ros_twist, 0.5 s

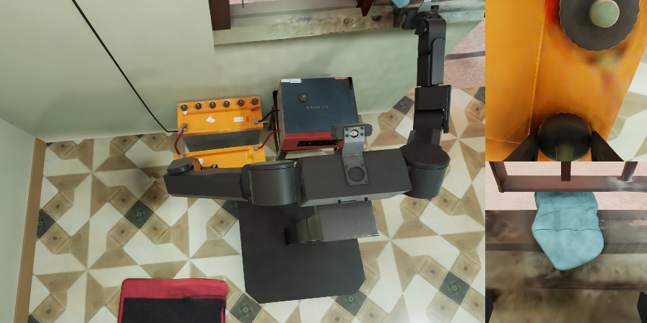R 647 -401 938, 89 0 -47, 0 -100 1, 99. L 207 485 396, 0 1 -100, -97 -23 0, 35. Camera -165 293 1837, 29 -2 -96, -8 -100 0

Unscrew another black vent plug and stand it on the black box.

right_twist: {linear: {x: 0.000, y: 0.000, z: 0.000}, angular: {x: 0.00, y: 0.00, z: 0.00}}
right_gripper: {position: 0.100}
left_twist: {linear: {x: 0.029, y: -0.074, z: 0.102}, angular: {x: -0.01, y: 0.00, z: 0.15}}
left_gripper: {position: 0.032}
